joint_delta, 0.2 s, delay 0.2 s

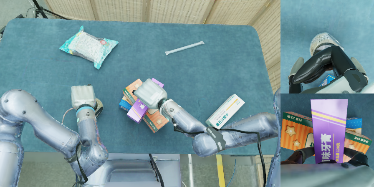R joints 71 -74 4 -119 -31 58 -62, 365 -50 140, 0 -1 -100, 55 83 0, 50, tips -6 94 117, -24 139 137, -25 77 86, -40 78 73, -56 70 69. L joints -77 -97 -18 -115 -21 112 56, 358 181 113, 0 0 -100, 99 11 0, 96, tips 11 69 133, 25 153 141, 32 71 98, 44 75 81, 57 70 67. Camera 145 -2 822, 35 -3 -94, 1 -100 4

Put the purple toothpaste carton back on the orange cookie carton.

R491481495516487504500450t500499501 L499480528532507481478506t500500500
